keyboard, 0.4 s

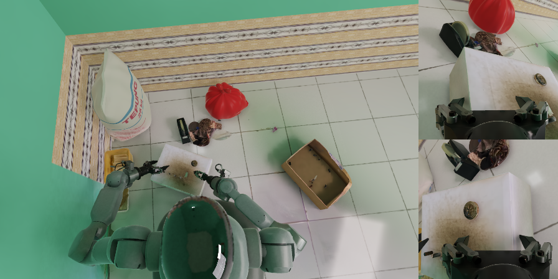R -66 1438 303, -48 79 39, 76 59 -27, 90. L -285 1437 371, 64 62 45, 77 -46 -45, 90. Camera 1584, -1 94 34, 100 1 0

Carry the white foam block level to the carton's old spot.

R> d55 w10 q1 x2 L> d54 w5 q1 x2
